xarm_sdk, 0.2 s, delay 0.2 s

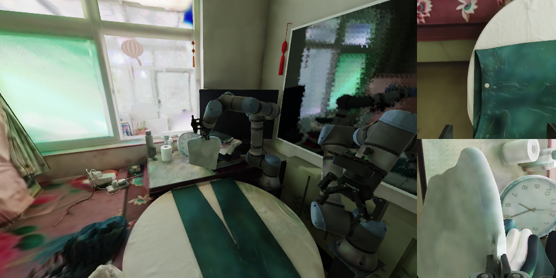R 535 -378 439, -3 -70 -71, -3 -71 70, 9. L 370 356 419, 48 0 -88, -1 -100 0, 88. Camera 840 580 792, -32 -88 -35, -94 34 0
right.set_servo_cartesian([534.8, -378.4, 439.4, 135.5, 0.2, -2.2])
right.set_gripper_position(89)
left.set_servo_cartesian([370.0, 356.3, 419.3, -179.7, -28.6, -0.5])
left.set_gripper_position(850)

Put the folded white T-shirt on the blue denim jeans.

right.set_servo_cartesian([621.0, -381.8, 305.9, 139.7, 0.2, -7.2])
right.set_gripper_position(5)
